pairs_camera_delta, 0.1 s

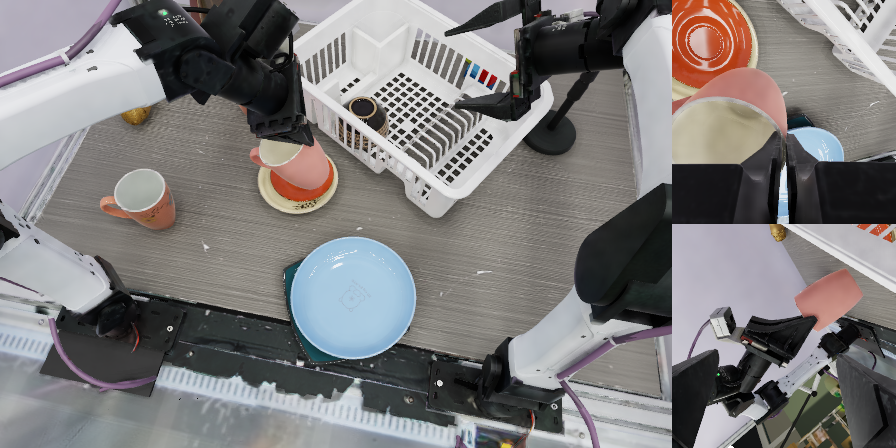R 167 -207 570, -72 -13 68, 24 87 43, 89. L -45 -129 627, 42 2 91, 91 -8 -42, 4. Camera 715, 1 -44 -90

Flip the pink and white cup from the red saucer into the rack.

R: position x=-43 y=+18 z=+10 rotation rx=-23.0 ry=-9.1 rz=+2.6 grip=+1 | L: position x=+16 y=-40 z=-78 rotation rx=+0.0 ry=+17.2 rz=-21.2 grip=-4
